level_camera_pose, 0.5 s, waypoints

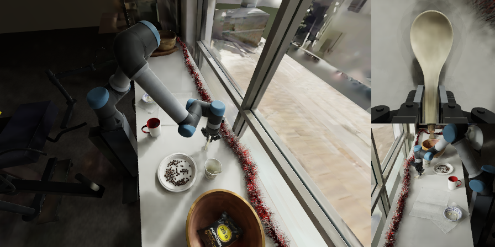R 156 798 526, -1 100 0, 89 1 -45, 11. Camera 836, 0 77 64, 100 0 0
R539700382499600500589501455011

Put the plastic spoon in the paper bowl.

R539695381500600500589500455000
